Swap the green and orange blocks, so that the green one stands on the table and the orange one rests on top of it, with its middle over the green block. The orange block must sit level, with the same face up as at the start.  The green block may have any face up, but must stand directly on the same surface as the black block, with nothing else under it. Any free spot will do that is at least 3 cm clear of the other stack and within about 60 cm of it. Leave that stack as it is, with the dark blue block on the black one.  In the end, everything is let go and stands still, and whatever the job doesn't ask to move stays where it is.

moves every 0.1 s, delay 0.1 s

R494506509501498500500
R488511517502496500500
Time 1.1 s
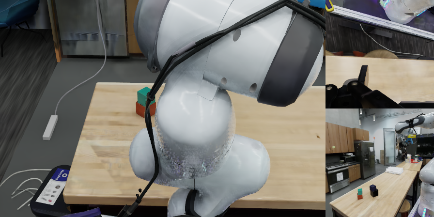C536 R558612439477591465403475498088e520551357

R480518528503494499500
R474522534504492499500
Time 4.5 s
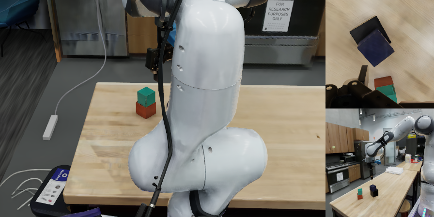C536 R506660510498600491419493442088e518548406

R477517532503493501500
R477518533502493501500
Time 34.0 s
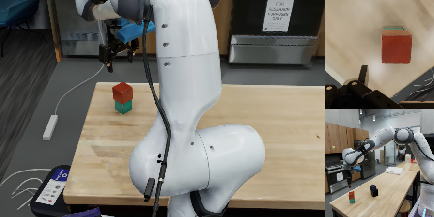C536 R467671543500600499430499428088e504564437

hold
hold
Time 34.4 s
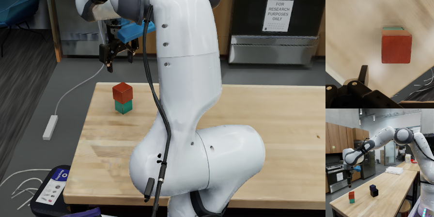C536 R467671543500600499430499428088e504564437

hold
hold
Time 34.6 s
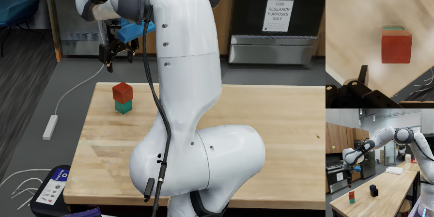C536 R467671543500600499430499428088e504564437

hold
hold
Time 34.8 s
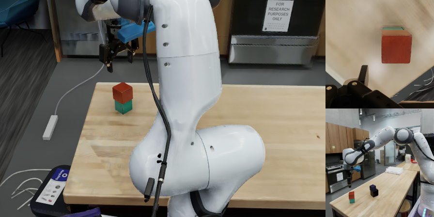C536 R467671543500600499430499428088e504564437

hold
hold
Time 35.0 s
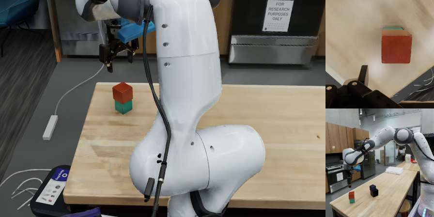C536 R467671543500600499430499428088e504564437

done
